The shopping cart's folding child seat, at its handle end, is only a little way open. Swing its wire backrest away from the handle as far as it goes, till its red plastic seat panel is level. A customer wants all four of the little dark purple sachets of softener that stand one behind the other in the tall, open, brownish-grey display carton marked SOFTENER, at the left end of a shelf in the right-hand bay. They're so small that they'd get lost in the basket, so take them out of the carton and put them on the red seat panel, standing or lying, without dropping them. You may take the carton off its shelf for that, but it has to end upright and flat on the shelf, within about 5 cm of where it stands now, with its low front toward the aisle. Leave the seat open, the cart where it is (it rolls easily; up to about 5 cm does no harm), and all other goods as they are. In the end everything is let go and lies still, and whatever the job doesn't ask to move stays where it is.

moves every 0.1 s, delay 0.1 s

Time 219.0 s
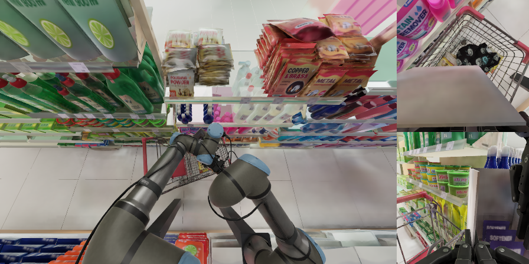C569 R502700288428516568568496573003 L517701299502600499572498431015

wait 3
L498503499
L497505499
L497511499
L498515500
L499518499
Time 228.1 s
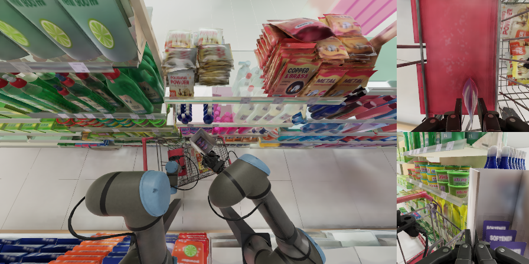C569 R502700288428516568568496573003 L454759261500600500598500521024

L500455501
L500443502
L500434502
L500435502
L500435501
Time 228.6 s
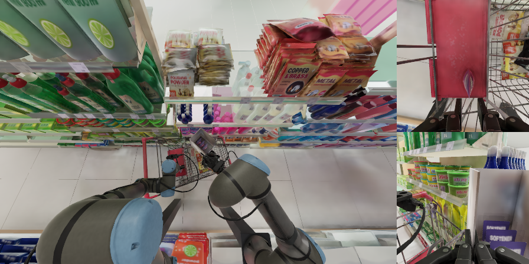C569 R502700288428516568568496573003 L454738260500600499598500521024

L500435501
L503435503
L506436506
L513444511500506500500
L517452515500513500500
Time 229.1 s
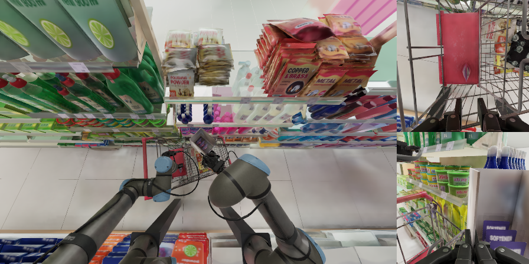C569 R502700288428516568568496573003 L456710261500600499598500521024

L524461520500519500500
L528465522501521500500
L532468524501522499500
L532469525501522499500
L533469526500522499500
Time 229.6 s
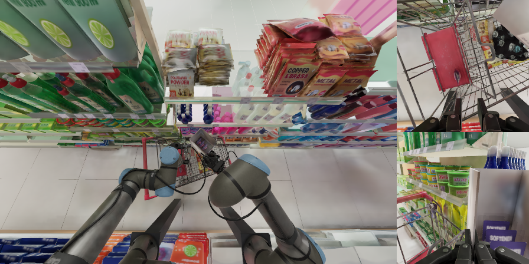C569 R502700288428516568568496573003 L467693270500600499600500491024

L533470525500522500500
L533470524500522500500
L533470525500521500500
L535469527500520499500
L537468528500519499500
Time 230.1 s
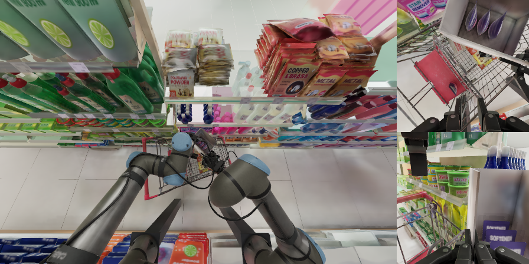C569 R502700288428516568568496573003 L482680282501600499591499459024

L540467530500517499500
L542466531500515500500
L544466533500515500500
L544465532500515500500
L528478521500510500500
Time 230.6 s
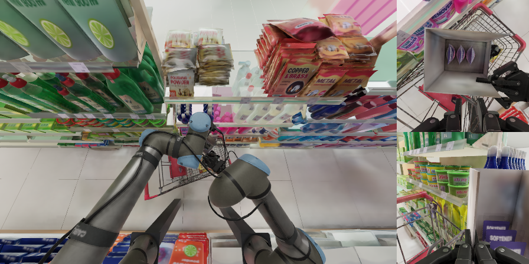C569 R502700288428516568568496573003 L500665296501600499578498437024

L512490509500504500500
hold
hold
hold
L502512503
L506543508
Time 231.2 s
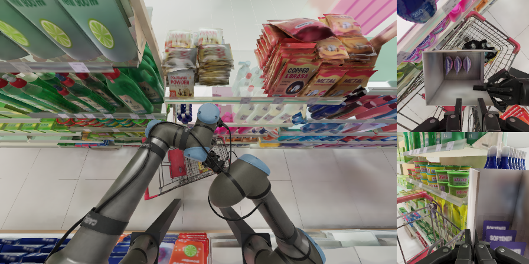C569 R502700288428516568568496573003 L505661299501600499574498432024

L511583511
L513608508
L511605503499501499500
L507576498
L503537498
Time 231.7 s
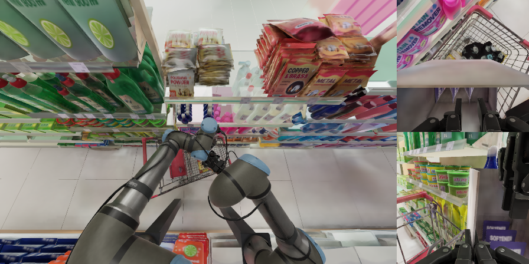C569 R502700288428516568568496573003 L509697303502600498573498432024

L501510498
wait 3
L501507499
L501513499
L502517499
L501517499
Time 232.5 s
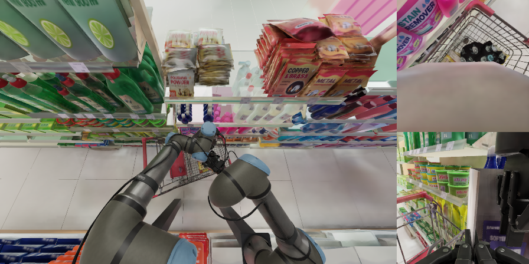C569 R502700288428516568568496573003 L510705302502600498573497432024

L501512499
L500509500
L501506500
L501505500500500501476
L501502500501500500476
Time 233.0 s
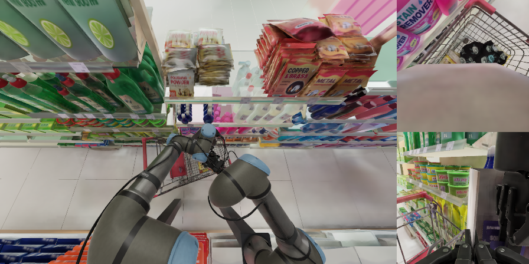C569 R502700288428516568568496573003 L510710302502600498573497432023

L500500500501500500478
L500500500500500500493
hold
hold
hold
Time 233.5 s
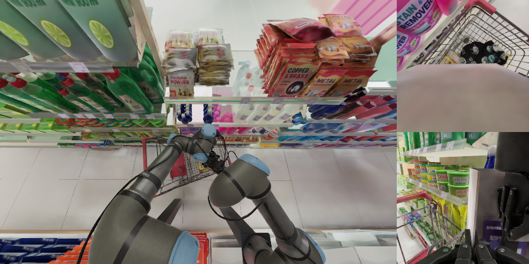C569 R502701288428516568568496573003 L510710302502600498573498432004

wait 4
L499489500
L499477500
L499455501
L499442503
L498433503
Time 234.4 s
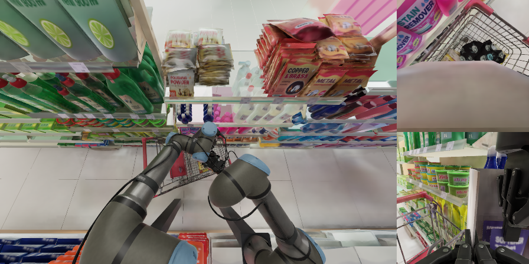C569 R502700288428516568568496573003 L510701302501600498573497432004

L498434502
L495434498501492500497
L493435496501485500497
L488438491501479500497
L485442489501479500497
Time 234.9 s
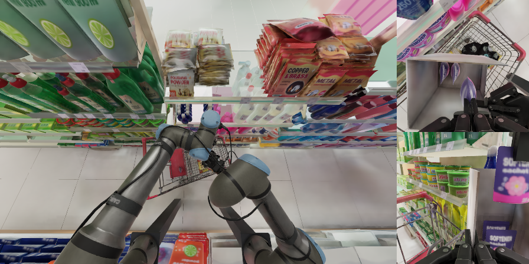C569 R502700288428516568568496573003 L508672301501600498580498440004

L479454483501478500497
L476465479500478501497
L473473475500478501497
L472474474500478501497
L470474474501478500497
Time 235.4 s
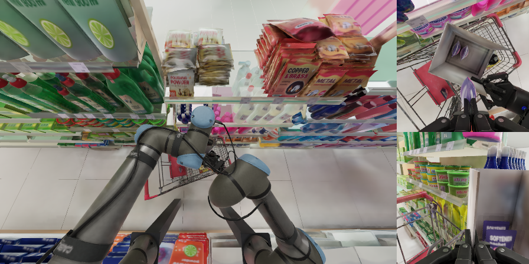C569 R502700288428516568568496573003 L499655292501600499596499471004

L471474474501479500497
L471474474501479500497
L472475473500479501497
L481484483500486501497
L492492493500494500497
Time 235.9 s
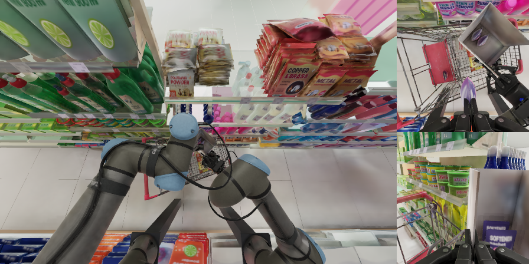C569 R502700288428516568568496573003 L486644280500600500600500503004

hold
hold
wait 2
L498503502
L495516507
L491534515500499500497
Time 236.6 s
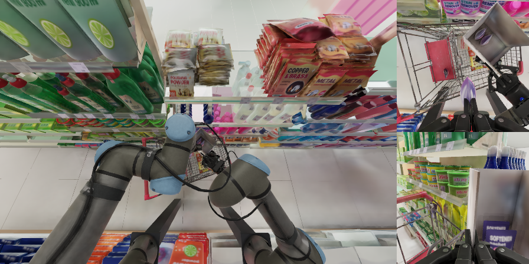C569 R502700288428516568568496573003 L485644280500600500600500506004

L486555522500498500497
L481570525500497500497
L475584524500497500497
L470595520500497500497
L466602514499497501497
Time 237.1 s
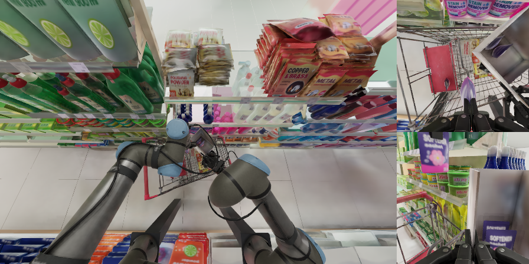C569 R502700288428516568568496573003 L477672289501600500600499509004

L463605506499497501497
L461605496499496500497
L460602486500496500497
L462596477500496500497
L464587471500497500497
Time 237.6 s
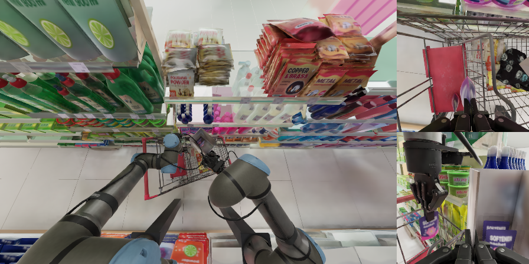C569 R502700288428516568568496573003 L460718289500600500599500515004

L468577466500497500497
L472565464499497500497
L478553465
L482541469499498500497
L488529476
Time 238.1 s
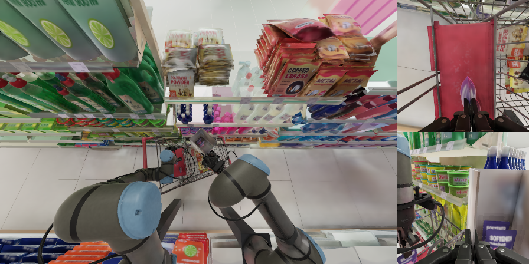C569 R502700288428516568568496573003 L447748275500600500598500519003

L492518484
L497508493
L499503498
hold
hold
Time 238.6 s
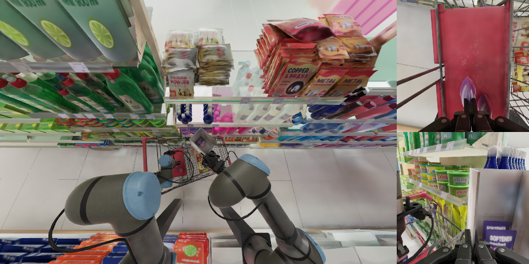C569 R502700288428516568568496573003 L445754270500600500598500520003

hold
L500506499
L500512499501499500497
L500515500
L500511500
L500507501
L500504500500500500521
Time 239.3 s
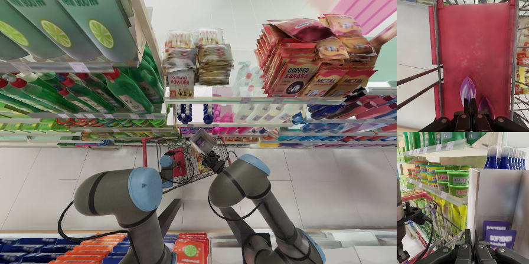C569 R502700288428516568568496573003 L445759269500600500598500521003

L500502501500500500521
L500500500500500500520
L500500500500500500508
hold
hold
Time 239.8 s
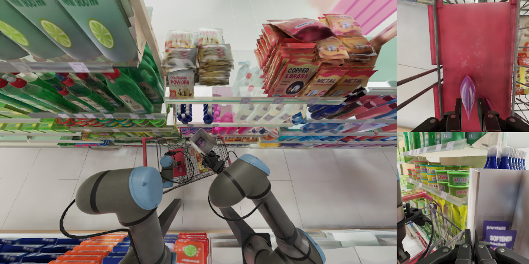C569 R502700288428516568568496573003 L445759269500600500598500521024

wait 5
L500488500
L500477500
L500455501
L500444501
L500434501
L500435501
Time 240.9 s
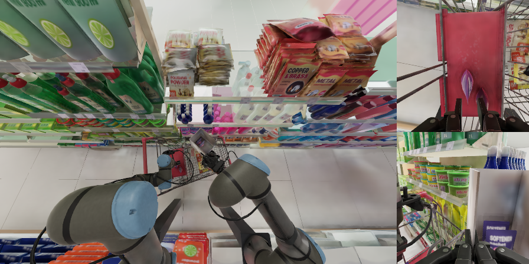C569 R502700288428516568568496573003 L445744269500600500598500521024

L500435501
L500435501
L503435502
L506436504
L514444509500506500500
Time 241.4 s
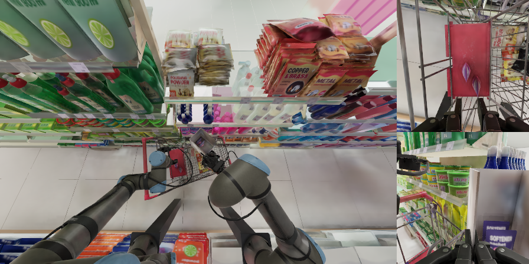C569 R502700288428516568568496573003 L445715269500600500598500521024

L520452513501513501500
L529461517501519502500
L533465519501521503500
L536468521501521503500
L536469522501522503500
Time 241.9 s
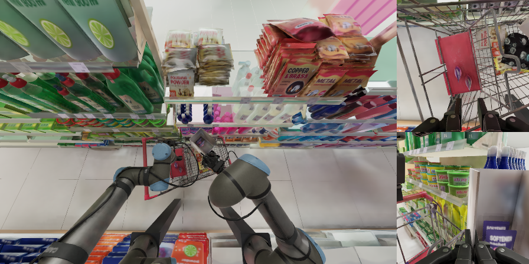C569 R502700288428516568568496573003 L456696276497600501600503498024

L537469522501522502500
L538470522501522502500
L538471521501521502500
L537471521501521503500
L539469522501520503500
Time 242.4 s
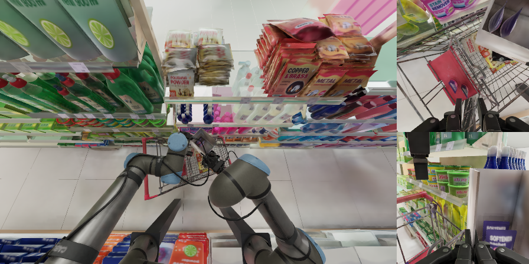C569 R502700288428516568568496573003 L473682285495600504593506465024

L541468523501519503500
L545467525501517502500
L546466526500516502500
L547465527500515502500
L547465527500515502500
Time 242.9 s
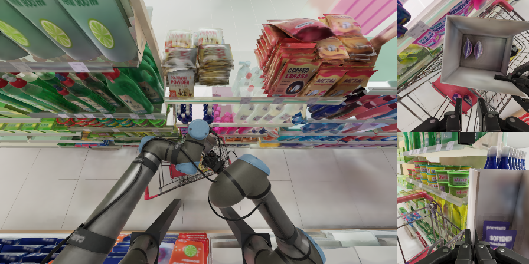C569 R502700288428516568568496573003 L492667296492599507580510441024

L530478517500509501500
L513491507500504500500
hold
hold
hold
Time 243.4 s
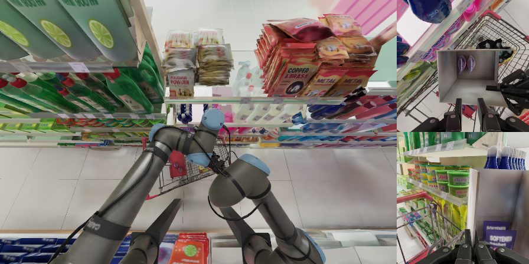C569 R502700288428516568568496573003 L502661302492599508573511433024

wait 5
L502513503
L506544510501500501500
L510584517
L512610516501499502500
L509608509
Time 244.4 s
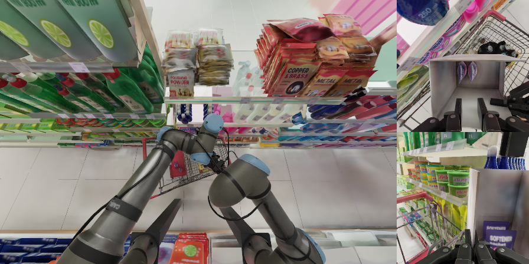C569 R502700288428516568568496573003 L504678306491599509573513433024

L506579502501499502500
L502539499
L501512499
L500502499
hold
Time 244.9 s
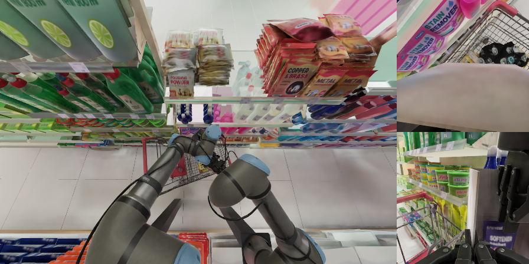C569 R502700288428516568568496573003 L506703307489599510574515434024

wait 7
L499506501
L499512501
L498517502
L498517502
L498512502
